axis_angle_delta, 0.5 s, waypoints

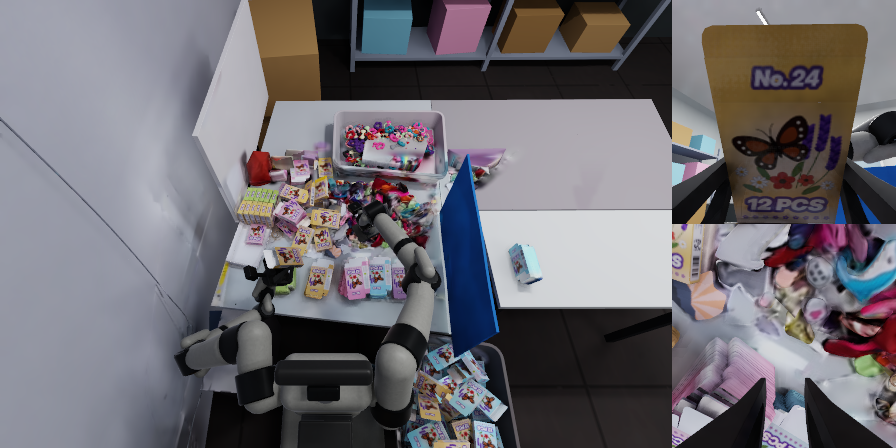R 547 -121 123, 16 12 -98, 52 -85 -2, 24. L 376 134 289, 20 -57 80, -94 -35 -1, 64. Camera -86 -30 1300, 50 1 -86, 1 -100 -1

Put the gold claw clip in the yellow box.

right position: 1.3 -1.2 -6.8; rotation: -0.26 0.26 -0.93 11.9; gripper: 2.3
left rotation: 0.54 -0.20 -0.82 0.1; gripper: 5.3
